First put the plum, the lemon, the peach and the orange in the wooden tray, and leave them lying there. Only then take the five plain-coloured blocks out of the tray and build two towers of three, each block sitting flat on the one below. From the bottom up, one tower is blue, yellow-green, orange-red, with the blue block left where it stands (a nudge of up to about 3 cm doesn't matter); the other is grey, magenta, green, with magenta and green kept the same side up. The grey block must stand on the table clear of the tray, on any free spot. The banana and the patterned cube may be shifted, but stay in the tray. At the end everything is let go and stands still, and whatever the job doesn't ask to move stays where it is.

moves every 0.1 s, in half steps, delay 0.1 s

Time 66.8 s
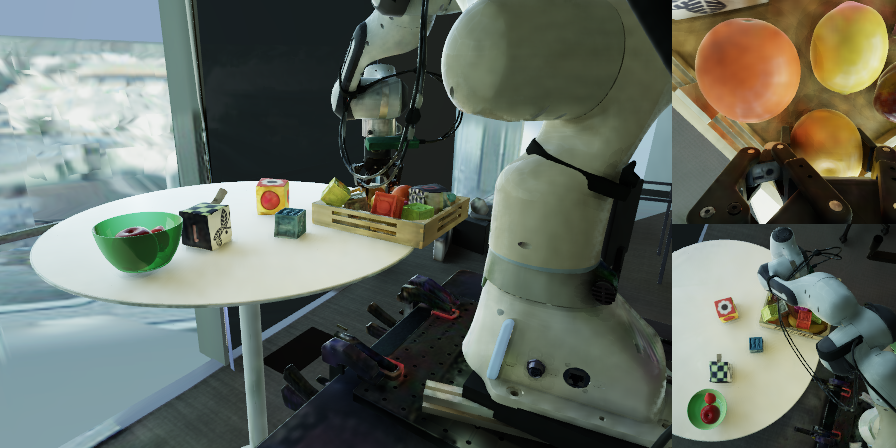C518 R526579538500600500403500477059e538462431

hold
hold
hold
hold
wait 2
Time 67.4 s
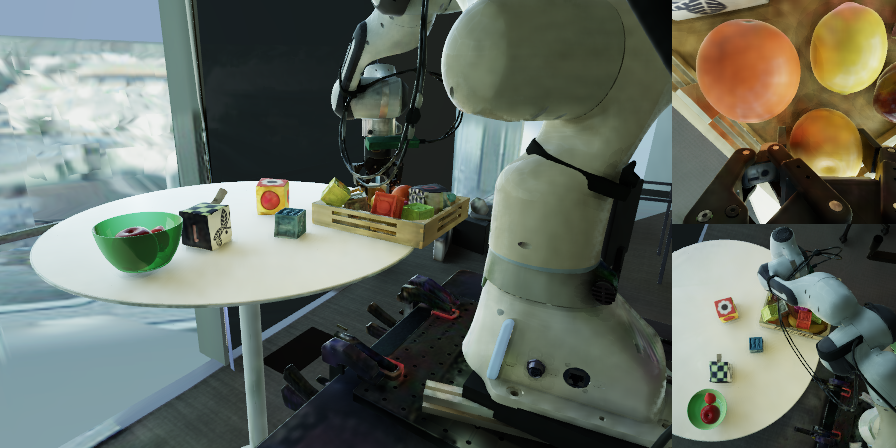C518 R526579538500600499403500477062e538462431

hold
R500474500507484506500
R499446503513466512500
R496420500520454520500
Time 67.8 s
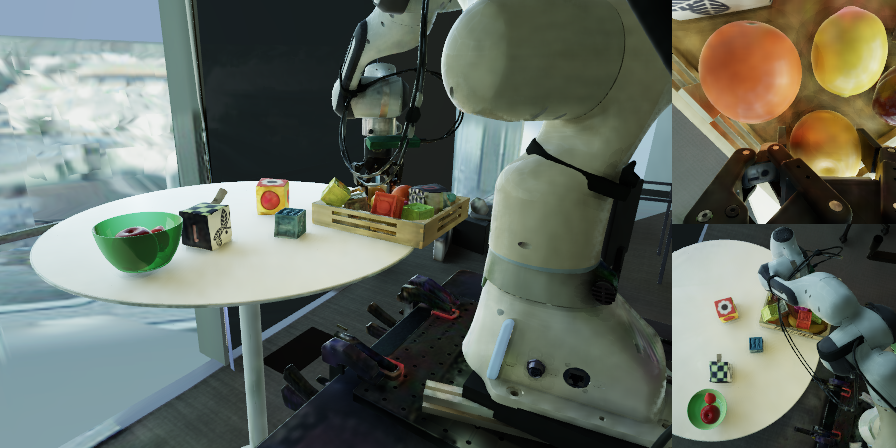C518 R526578538499600500404499473062e539460430

R495406493524446523500
R490404478524444525500
R485408465526442524500
R474424448525442523500
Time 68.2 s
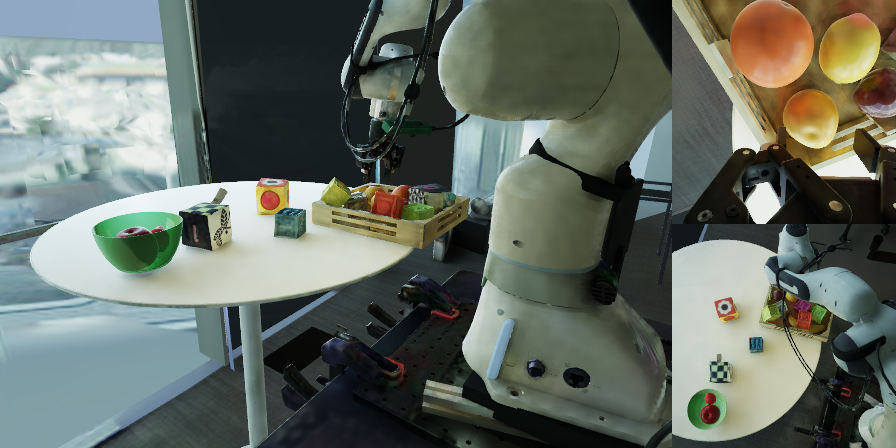C518 R525565538485599508415492448062e546450425

R467438435527442522500
R461460425527442522500
R461476418527442522500
R465492417527442520500
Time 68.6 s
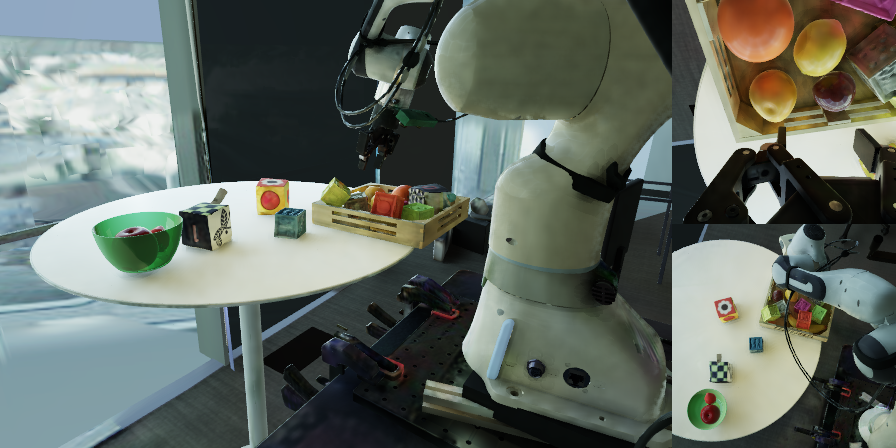C518 R518555529469594513437489423062e553440417

R468502418527444520500
R466508421529444521500
R468510424529444521500
R471510434528448519500
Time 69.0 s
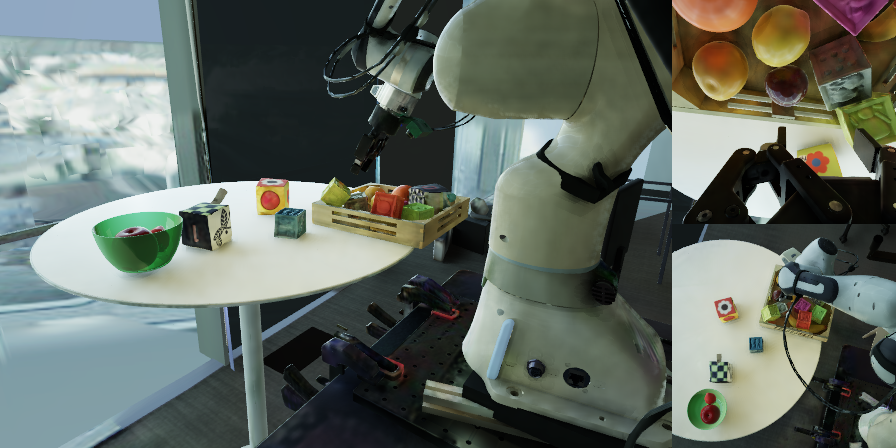C518 R511555515453587511466493406062e558435412

R474510441526454518500
R480506456523462515500
R483504466519468512500
R492500484514480508500
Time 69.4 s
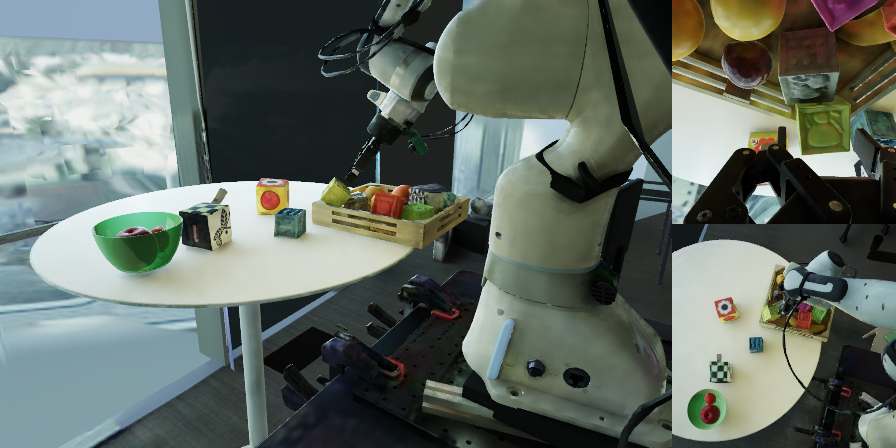C518 R505558504442581507491502400062e562433410

R497496499508492505500
R503494509
R505492513
R506492515
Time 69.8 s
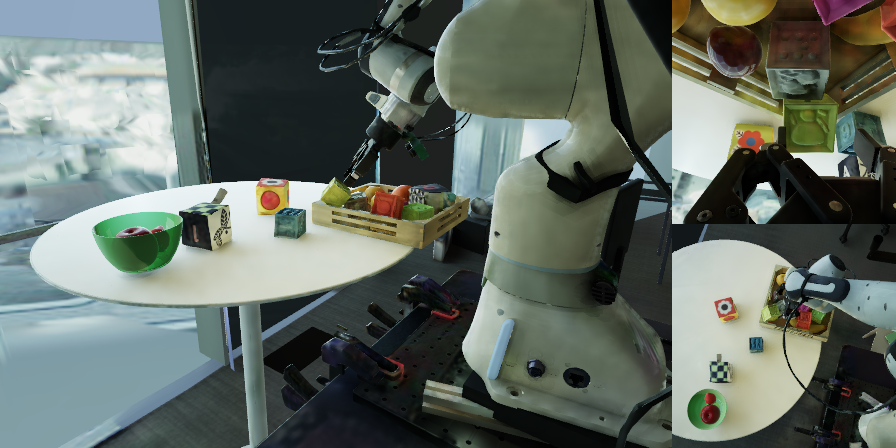C518 R504558501440580505498505400062e563433409

R506492515
R506494515
R503494514
R500496511
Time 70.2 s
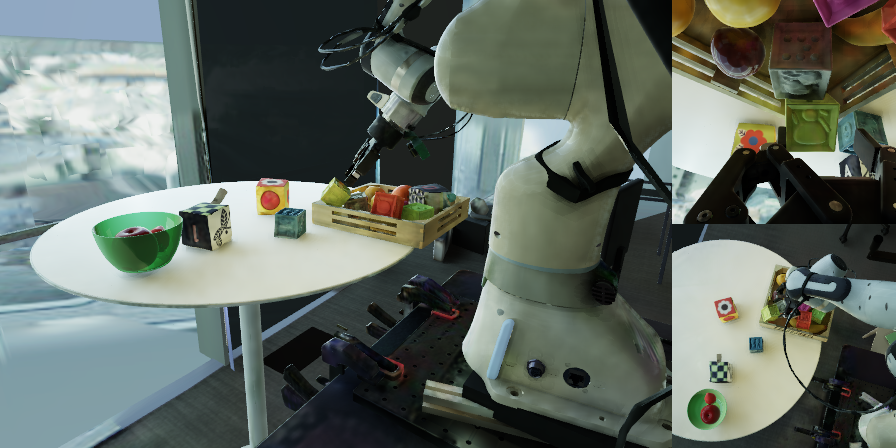C518 R505558502439579506497506400062e564433409

R499498509
R498500505
R500502504
R499504503
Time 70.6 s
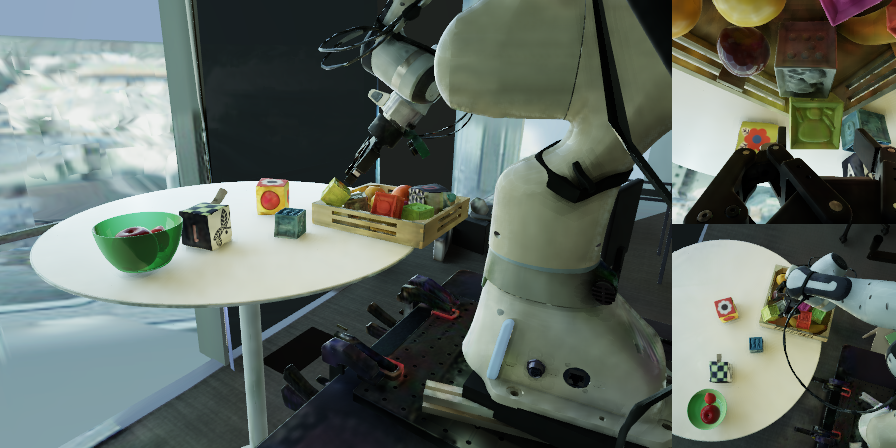C518 R505557503439579507497506400062e564433409

R499504503
R499504503
R499504503
R499504503
R499504503
R499504503
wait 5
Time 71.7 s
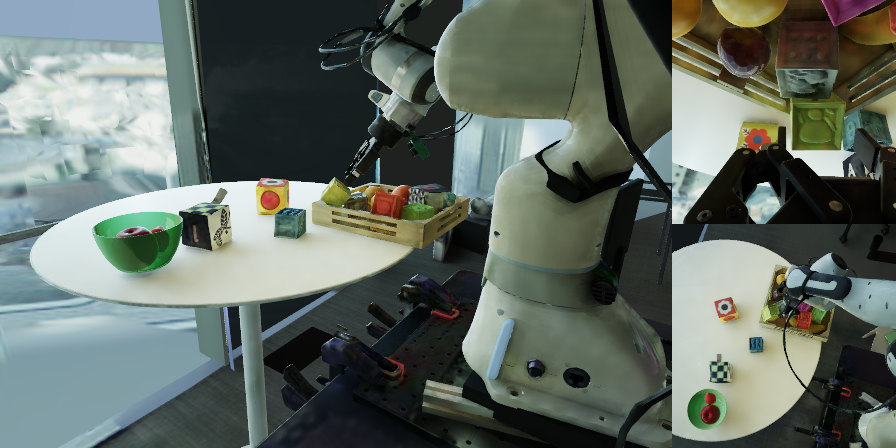C518 R505557504439579507497506400062e564433410

hold
R487516500499498498519
R477530502499498498519
R471538502499498498516
R477534502499498498507
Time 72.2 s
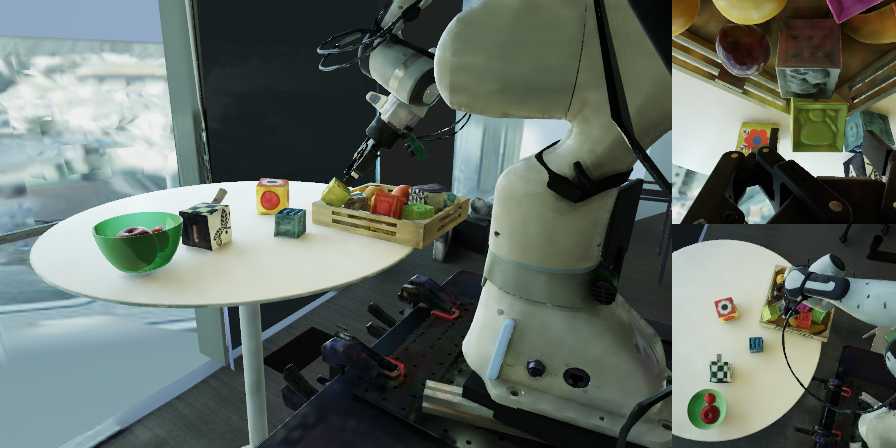C518 R503559504439579507497506400078e564434411

R482530503
R489526504
R491522505
R491520505
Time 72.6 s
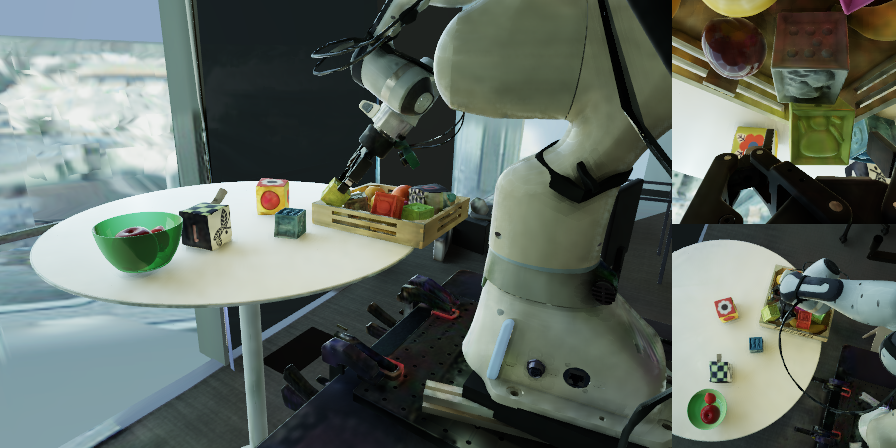C518 R499563504439579507497506400081e563437414

R491520503
R491518503
R492520503
R494516502
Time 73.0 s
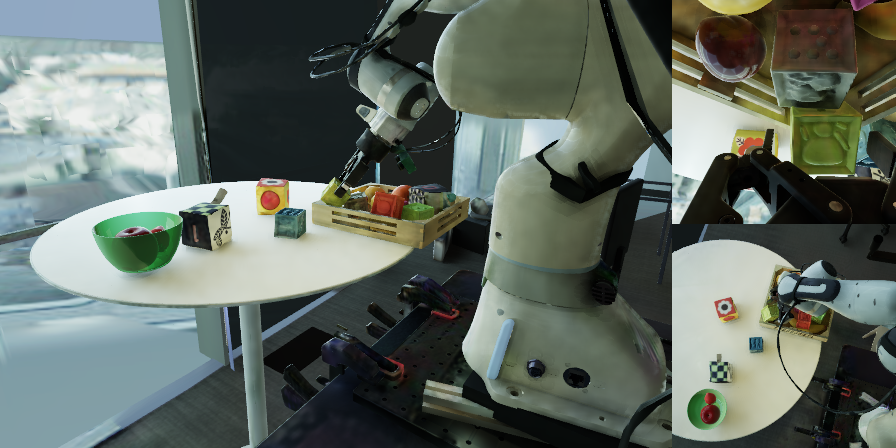C518 R498566504439579507497506400081e563439416

R498512501
R501508502
R503504501
R503502501
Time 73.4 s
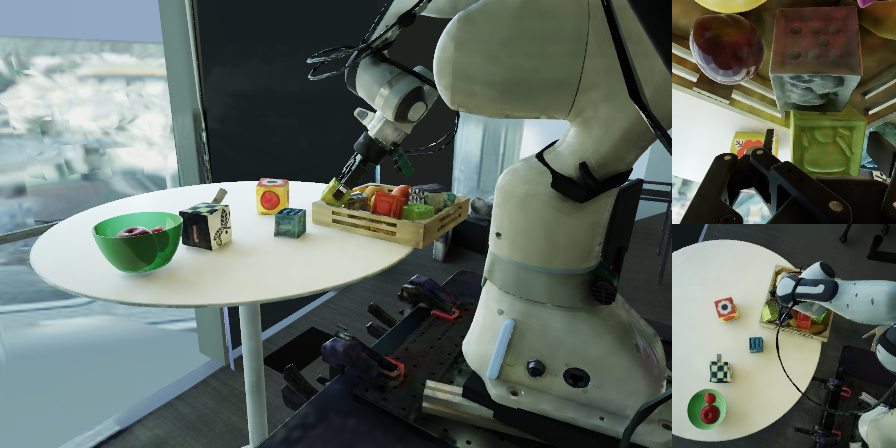C518 R497567504439579507497506400081e563440417

R504502500
R504502499
R504504499
R504504499
hold
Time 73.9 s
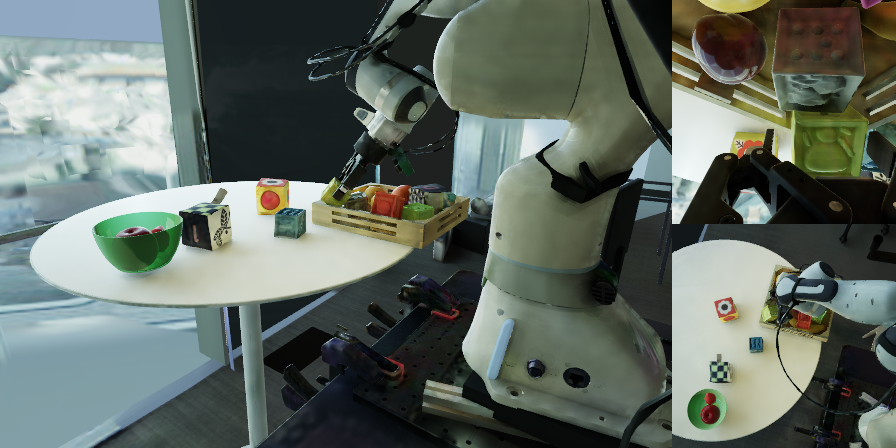C518 R497567504439579507497506400081e563440417

hold
hold
hold
R500498500498500501460
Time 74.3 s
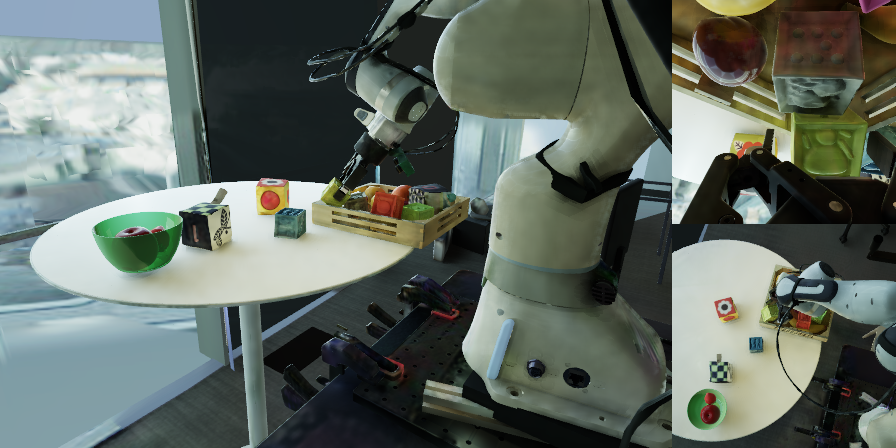C518 R497568504440580506498506400081e563440417

R500498500498500501460
R500498500498500501460
R497498499498500501460
R497500499498500501460
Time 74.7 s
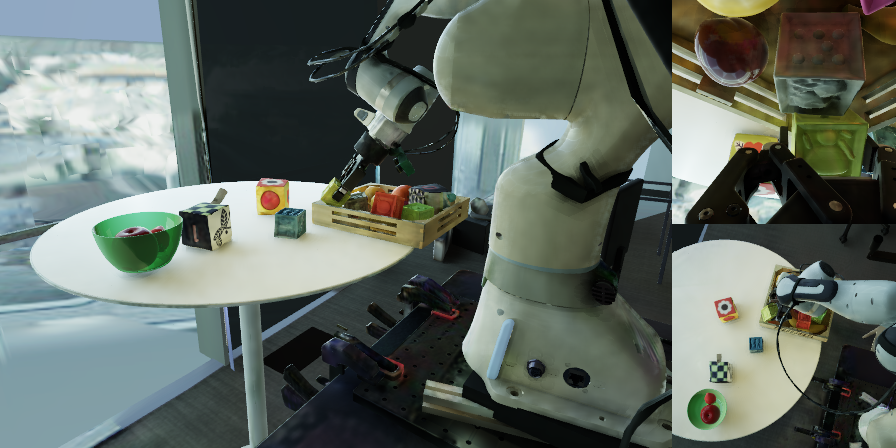C518 R497568505440580506498507400055e563440417

R497500499498500501460
R497500497498500501460
R498500494498500501460
R498500494498500501460
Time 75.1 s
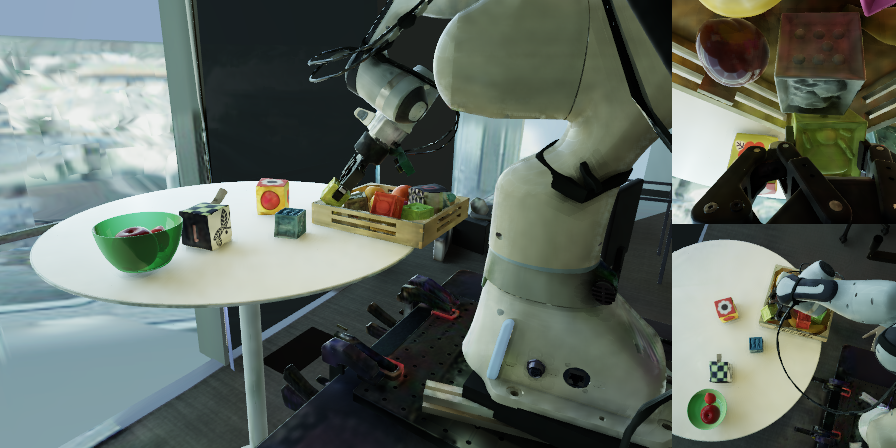C518 R497567505440580507498507400049e563440417

R498500494498500501460
R498500494
R499500496
R499500496
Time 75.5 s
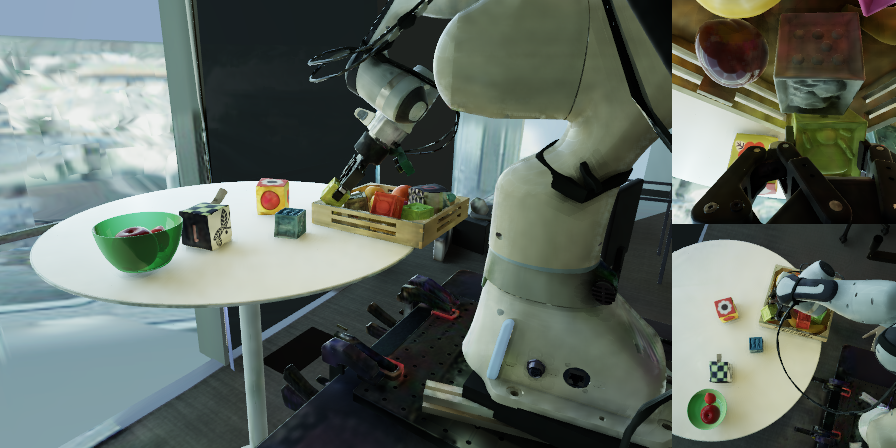C518 R497567505440580506498506400049e563440417

R499500496
R496472495497506491490
R495444493494510479490
R475414473491516463490
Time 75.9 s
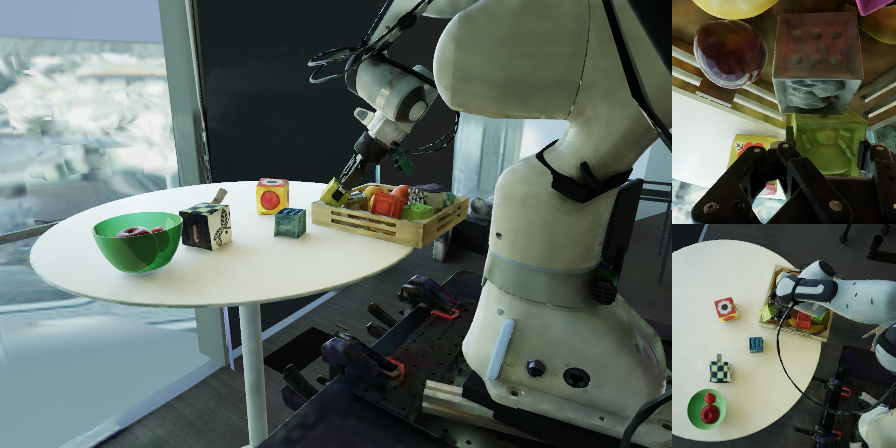C518 R497567504441580505497504400049e561439416

R455386455490522450490
R430398426492526443490
R418422405493528441490
R445454420497522456490
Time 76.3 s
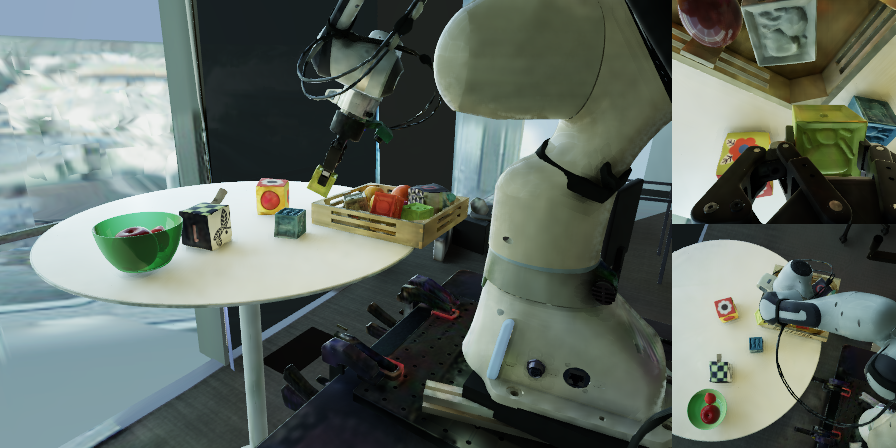C518 R488557499462593502489498401049e549432408

R456484427496522461490
R466504436495522463490
R470516447495522463490
R462520454496518467490
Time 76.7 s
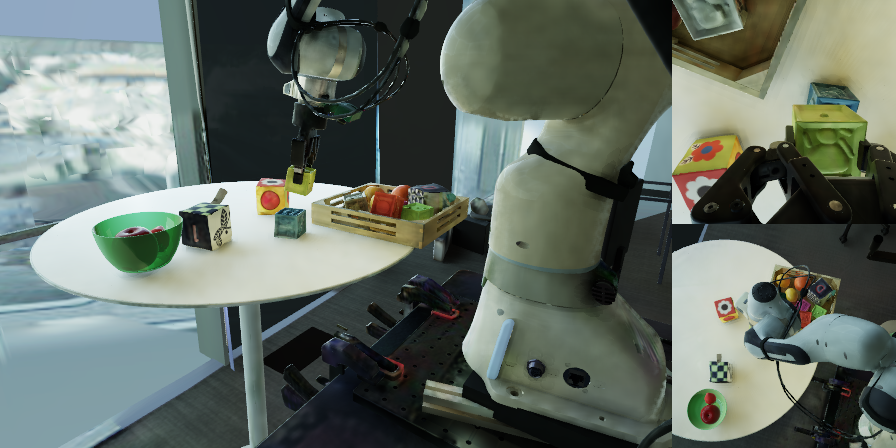C518 R478555485485599501479498402049e539428399

R467522474497514475490
R474528493499512481490
R486522507500508489490
R493514515500506496490
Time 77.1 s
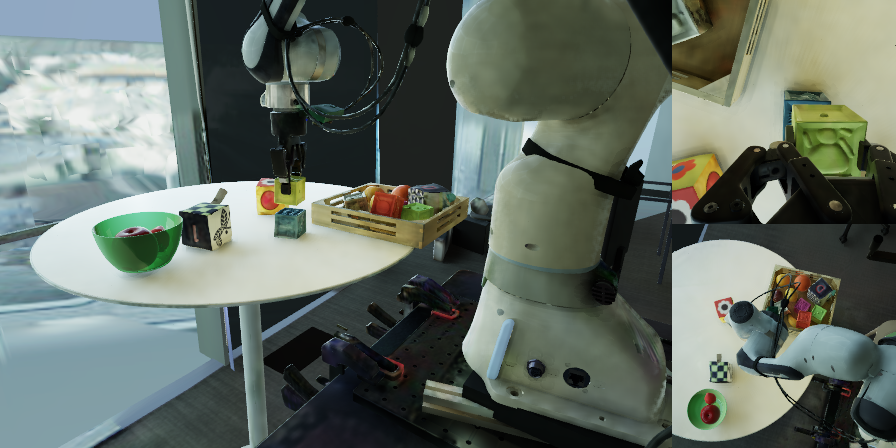C518 R473559478500600499472499404049e534429399

R494504517
R494496517
R492492514
R492492512
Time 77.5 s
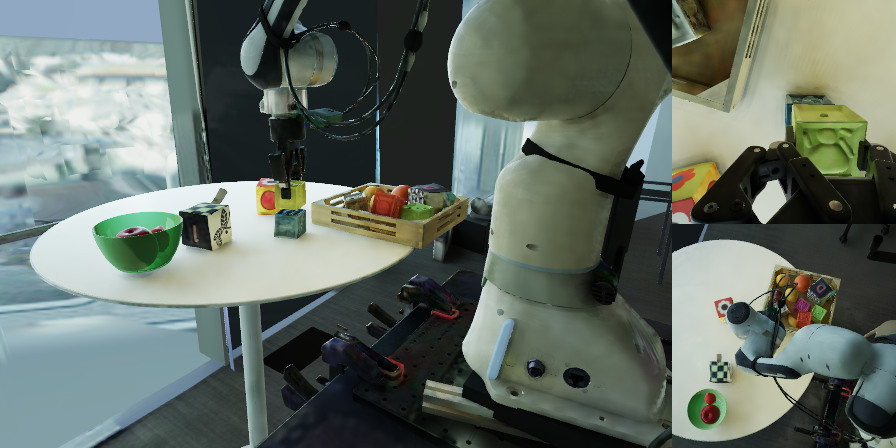C518 R473561479502600498470499405049e533430400

R493494509
R495498504
hold
hold
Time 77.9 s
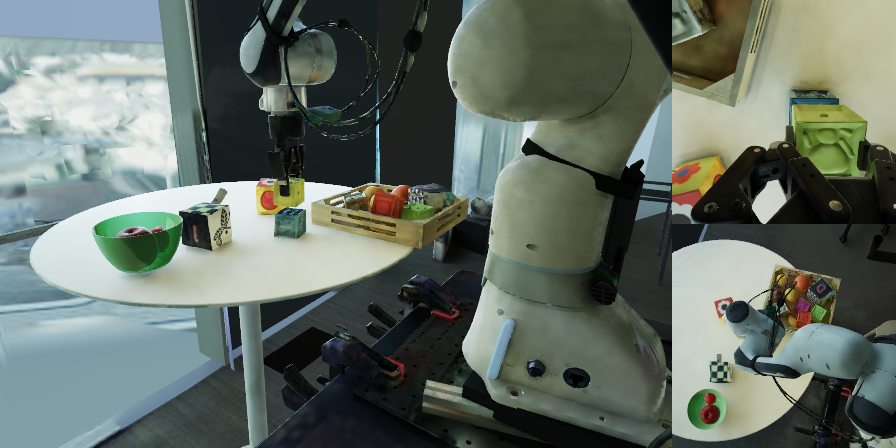C518 R473560480501600499470500405049e533431400

hold
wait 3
R498506501
R500512500499500498490
R500514500
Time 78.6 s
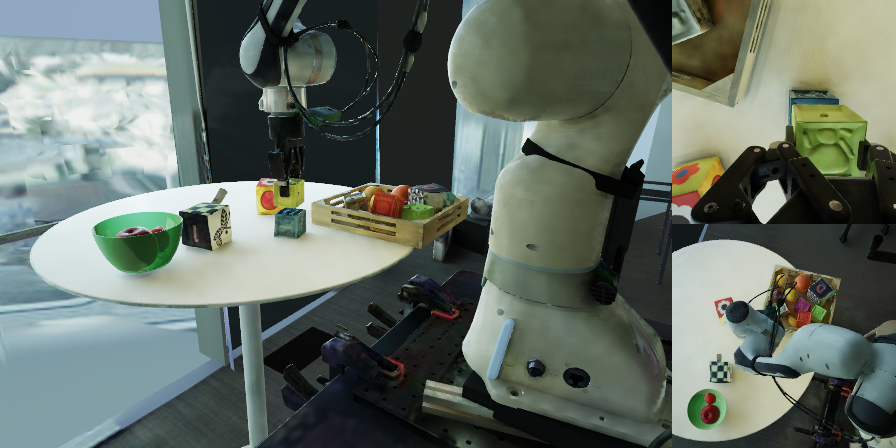C518 R473560480501600499470500405049e532431401

R501518502
R501518502499500496490
R500514504
R500514504
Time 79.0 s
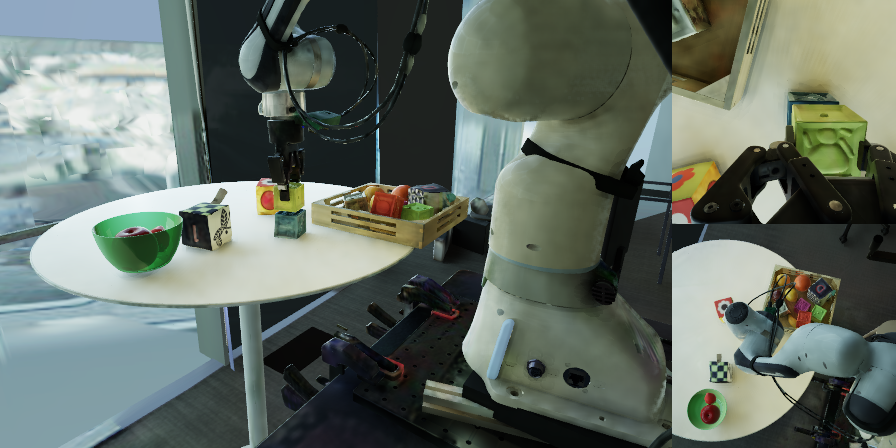C518 R472563479502600498470499405049e532432402

R501512504
R503512503
R503510503
R503506503
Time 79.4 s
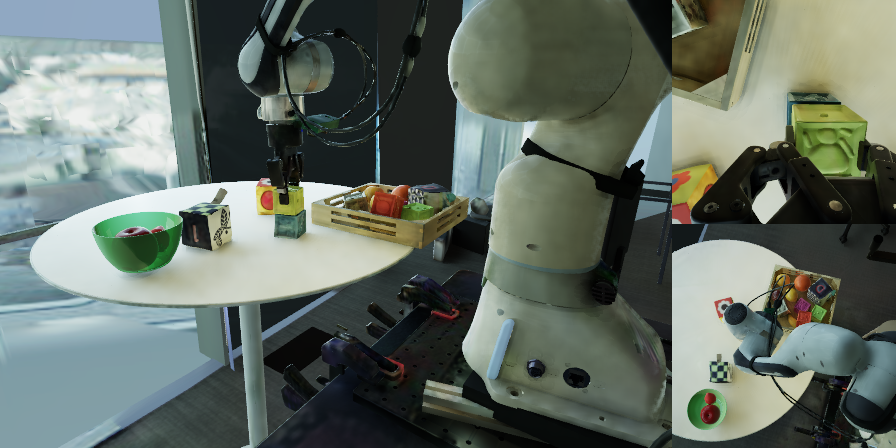C518 R472565479503600498470499405049e531433403

R504504505
R504502505
R504502505
R504502505
R503502503
R501502504
